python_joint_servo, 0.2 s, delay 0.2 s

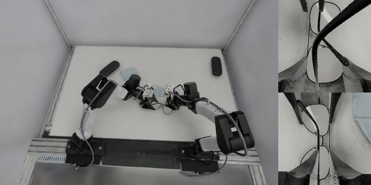R joints 16 79 31 -3 -41 -39, 261 -137 60, 30 75 -58, 93 -36 2, 16. L joints -36 128 62 29 70 35, 271 -72 18, -33 -91 -24, -94 34 0, 50. Camera -182 -12 960, 49 4 -87, 5 -100 -2
right.servo_j([0.277, 1.371, 0.542, -0.053, -0.716, -0.678])
right.gripper.move(0.016)
left.servo_j([-0.622, 2.228, 1.088, 0.498, 1.214, 0.616])
left.gripper.move(0.050)

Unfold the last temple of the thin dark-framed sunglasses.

right.servo_j([0.322, 1.399, 0.596, -0.215, -0.602, -0.710])
right.gripper.move(0.017)
left.servo_j([-0.622, 2.234, 1.088, 0.477, 1.216, 0.630])
left.gripper.move(0.007)
